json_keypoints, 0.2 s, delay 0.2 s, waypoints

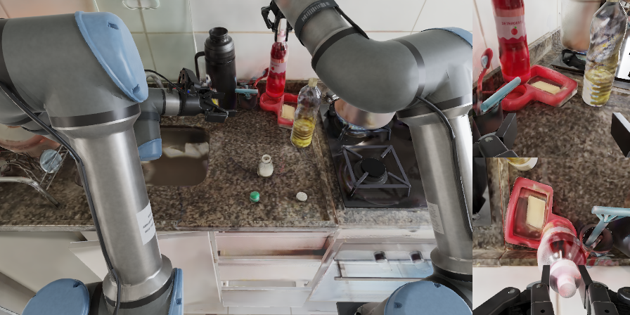R 783 -126 290, 0 0 -100, 0 100 0, 28. L 607 34 163, 38 -86 -34, -91 -41 0, 87. Camera -114 1 758, 65 1 -76, 1 -100 -1
{"right": {"points": [782.7, -125.4, 410.0, 783.0, -149.5, 290.1, 782.9, -101.6, 290.0]}, "left": {"points": [561.5, 137.4, 204.8, 558.2, 12.7, 163.6, 656.0, 56.1, 163.3]}}

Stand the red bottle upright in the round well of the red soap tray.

{"right": {"points": [796.4, -113.3, 391.0, 796.4, -123.7, 271.0, 796.5, -103.3, 271.0]}, "left": {"points": [561.9, 137.0, 205.1, 557.1, 12.6, 162.7, 655.8, 55.4, 162.6]}}
